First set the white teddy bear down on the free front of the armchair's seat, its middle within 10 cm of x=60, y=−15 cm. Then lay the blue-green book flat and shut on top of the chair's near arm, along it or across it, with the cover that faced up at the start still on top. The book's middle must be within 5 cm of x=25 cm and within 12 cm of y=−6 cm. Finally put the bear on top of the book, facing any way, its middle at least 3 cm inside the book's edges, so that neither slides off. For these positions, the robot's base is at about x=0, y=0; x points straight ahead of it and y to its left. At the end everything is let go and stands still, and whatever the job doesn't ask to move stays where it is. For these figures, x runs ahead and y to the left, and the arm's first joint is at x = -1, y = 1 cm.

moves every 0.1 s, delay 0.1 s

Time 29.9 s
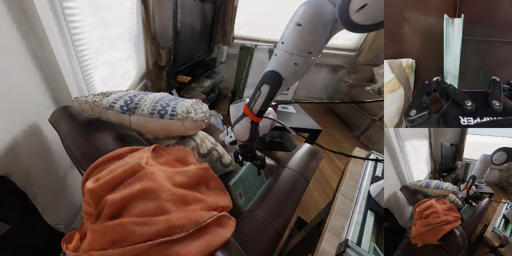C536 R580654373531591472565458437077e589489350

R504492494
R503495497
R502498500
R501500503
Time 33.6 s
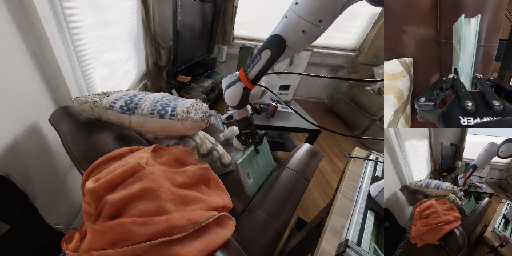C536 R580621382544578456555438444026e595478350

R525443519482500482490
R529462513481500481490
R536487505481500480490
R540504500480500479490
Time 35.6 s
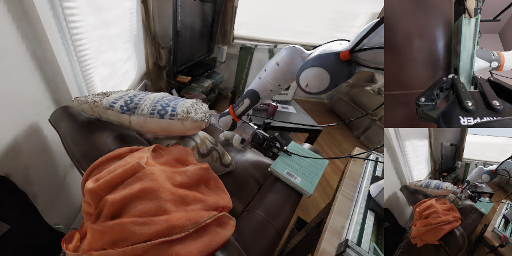C536 R616625375566506426502400494026e598527367

R509490502497500497490
R506489503497500498490
R505488504498500498490
R504487504
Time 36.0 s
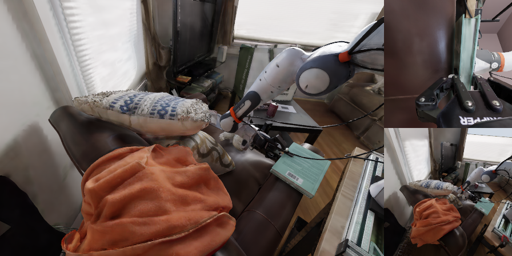C536 R617626375566505425502400495026e598528367

R504487505
R504487505
R503487504
R501489502
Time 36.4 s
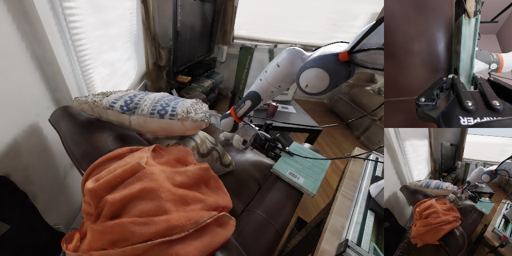C536 R618625376567503426501400496026e599528368

R499492501
R498495499
R498497498
R499499498
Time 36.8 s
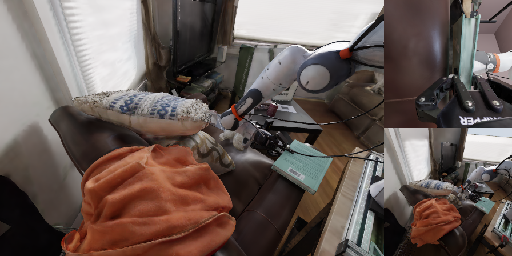C536 R618623377566503425501400497026e600527369

R501500498
R502500498
R502500498
R502500499
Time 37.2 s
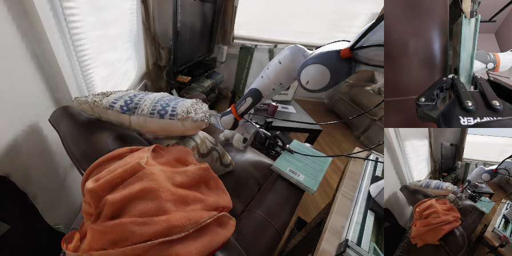C536 R618623376566503425500400497026e600527369

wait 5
R500503500
R501506500
R501508500
R502511500
R502513500
R502516500
R502515501
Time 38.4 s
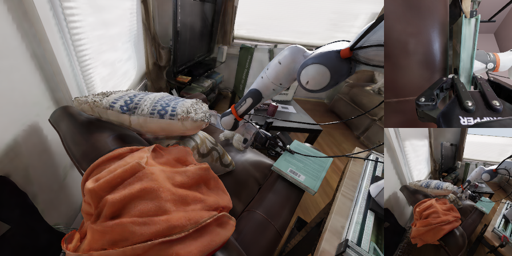C536 R618623376566502425500400497026e600527369

R501514501
R500512502
R499511503
R499511503
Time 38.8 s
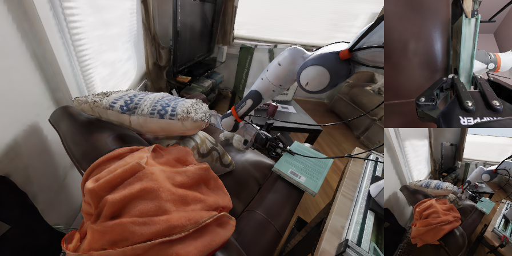C536 R618624375566502425500400497026e600528369

R499510503
R500508502
R500505501
hold
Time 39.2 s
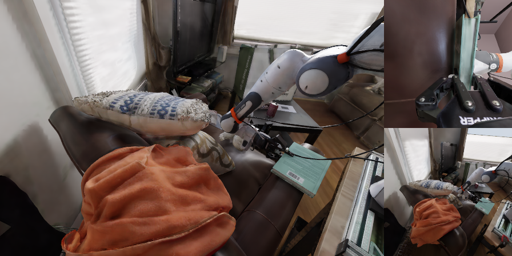C536 R618627376567502426500400497026e600530369

hold
hold
hold
R498500503500500500514
R496499505500500500512
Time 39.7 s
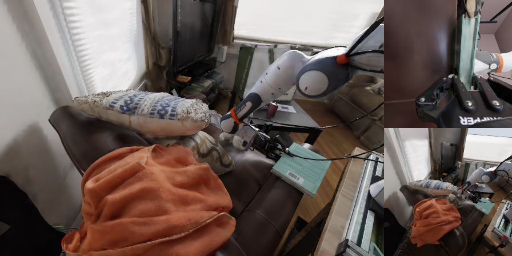C536 R618627376567502426500400497026e600531369

R492499509500500500512
R489500511500500501506
R486503513501500503500
R485505514502500504500
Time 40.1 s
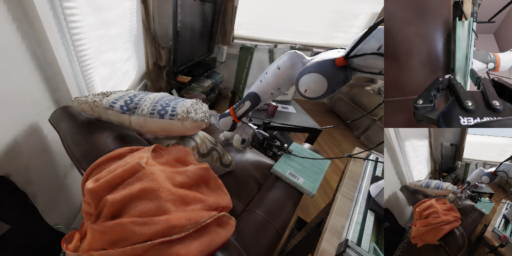C536 R616625379567502426499400496039e601532369

R485505515506500508500
R485504515510500511500
R487498515514502515500
R488490514518504517500e502421507
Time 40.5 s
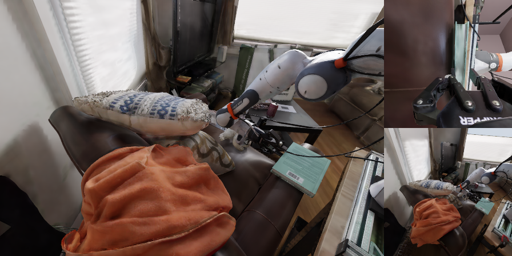C536 R612627385568513427506401488039e601529369

R489481511519507519500e506405505
R490476507519508519500
R491474502519509520500
R491475498520509520500
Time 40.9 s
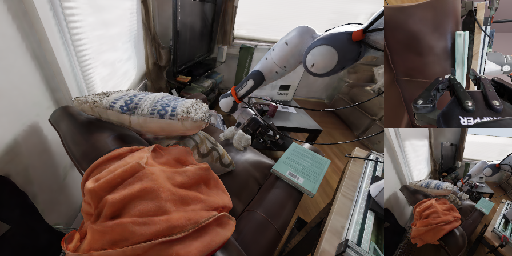C536 R609623394561537430521407469039e602511370

R491476495520508520500
R491476494520508519500
R492476495520508519500
R492476496521508519500
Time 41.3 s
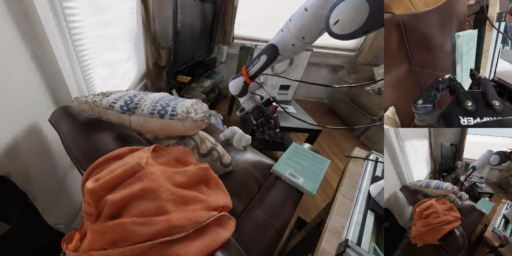C536 R606617398548560436534420450039e606490367

R495482493515506515500
R497487488509504510500
R498494485505503506500
R498501486503502504500
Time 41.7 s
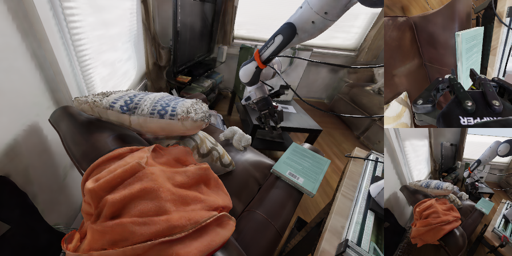C536 R605611399540571442539430441039e610477363

R497503488502502504500
R496503490502501503500
R496501492502501503500
R496499494
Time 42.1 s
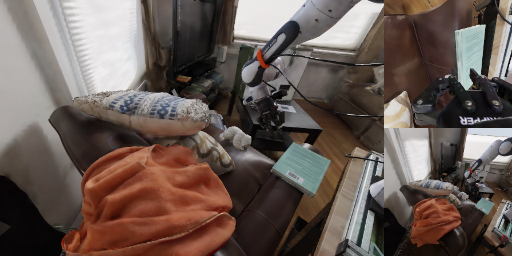C536 R605613398538573443540431439039e611475362

R497498495
R499498498
hold
hold
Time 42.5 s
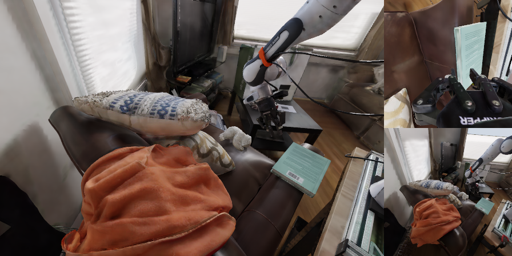C536 R605612396536574443541433438039e611473361

R500502501
R500502501
R500502502
R500502502
R500502502
R500502501
R500502501
R500502501
R500502501
R496507513501507500540
R492512526503515500540
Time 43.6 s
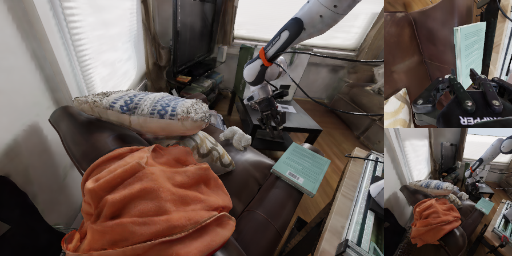C536 R605612396536574443539433438042e612474362

R490517537504522500540
R490519544504525500537
R490520546504525500528
R489520545504525499519
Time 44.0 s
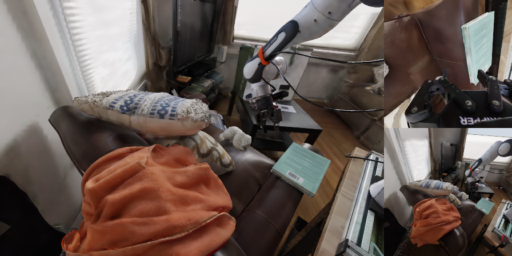C536 R602617407520577440524437426078e614479367

R488519544503525499510
R487519543503525498500
R487518543503525498500
R488518543503525498500
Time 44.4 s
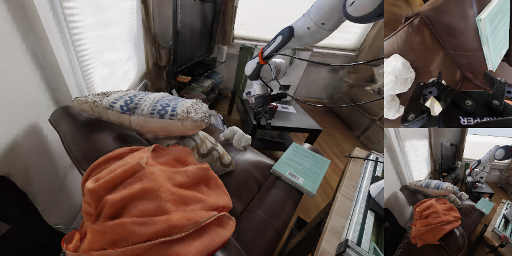C536 R598622419504580441503441420089e618487374

R488518544503525499500
R489519544504524499500
R489519545504524499500
R489520545505524499500
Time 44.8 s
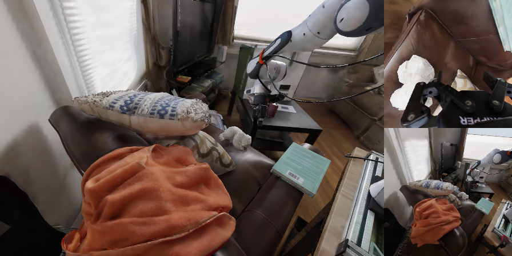C536 R595627431488583445481443420089e621495378

R488521545505525498500
R488521545505525498500
R491516533503517499500
R491515530503515499500
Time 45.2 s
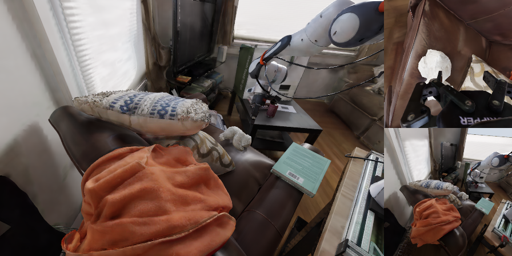C536 R592632443475585453461447425089e624501381

R491514528503514499500
R490513528503514499500
R493510520502510499500
R494509518502508499500
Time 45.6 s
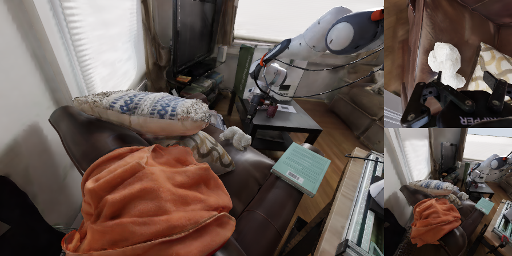C536 R591635450469586459450449430089e625506382

R494508516502507499500
R494508515502507500500
R494507514502506500500e504510503
R495507512502505500500
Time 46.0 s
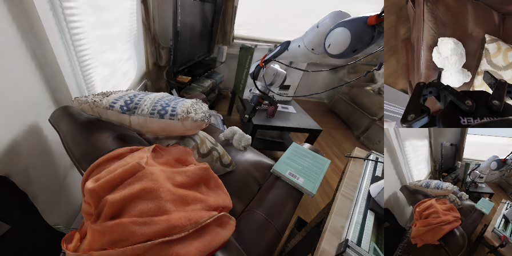C536 R590637454466587463444450433089e626508383

R495507511502505500500
R496506511501505499500
R496506510501504499500
R496505507
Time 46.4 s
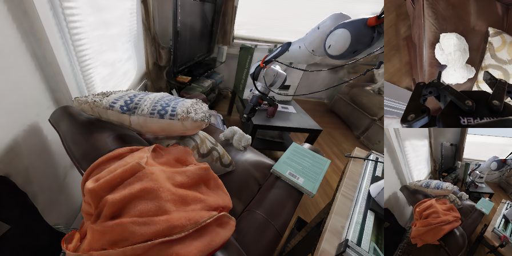C536 R589638457464587467440451437089e627510384

R496504504
R496503502
R496503502
R496502502
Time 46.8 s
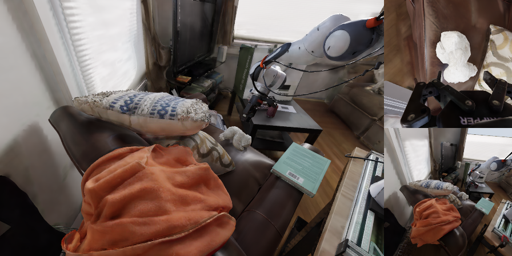C536 R589638458464587467439451437089e627511384

R497502501
R498502500
hold
hold
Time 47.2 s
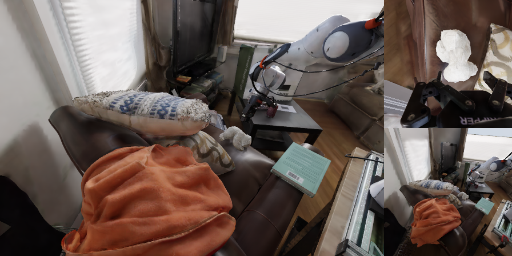C536 R588639458464587468440451437089e627511384

hold
hold
hold
hold
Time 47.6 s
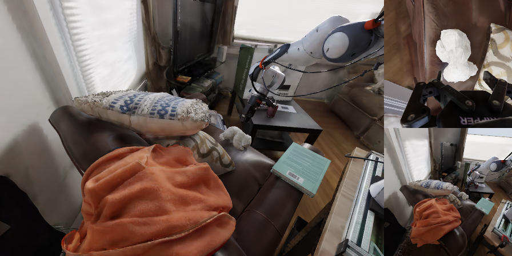C536 R588639458464587467440451437089e627512384

hold
R502500500
R497512495500500501500
R491525489500500502500
R489532487500500503500
R486537485500499503500
R485534487500498503500
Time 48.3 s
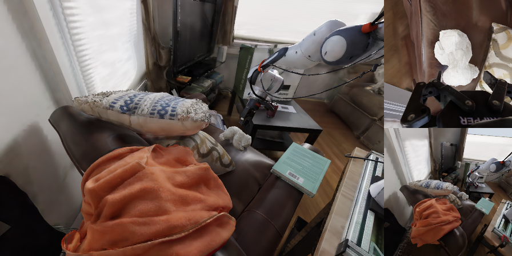C536 R586646454463587467439450438089e626515384

R486529491501498503500
R489519496502498503500
R490515498502499503500
R491512499502499502500
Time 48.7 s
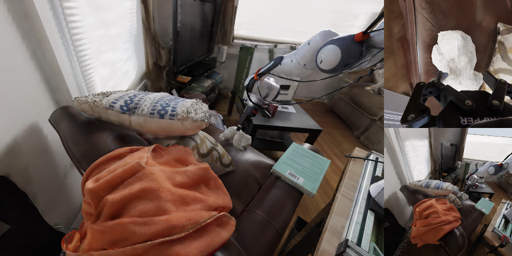C536 R583654451463586466440450438089e625520383

R491511499501499502500
R492510498
R492510498
R492510498
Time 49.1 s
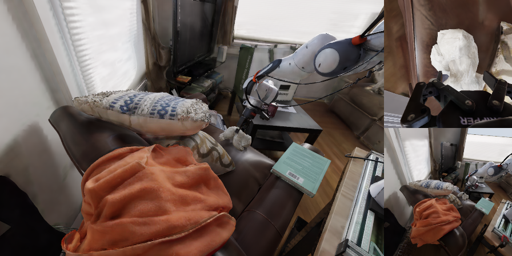C536 R581657450463586466440450438089e624523383

R492510498
R492509499
R494507500
R495504501
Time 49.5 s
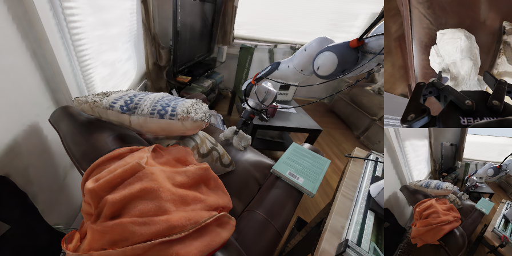C536 R580659449463586466440450438089e624525383

R496502502
R496501502
R496500501
R496501501
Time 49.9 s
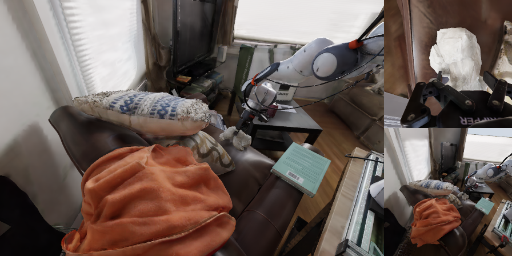C536 R580659449463586466440450437089e624525383

R497501501
hold
hold
hold
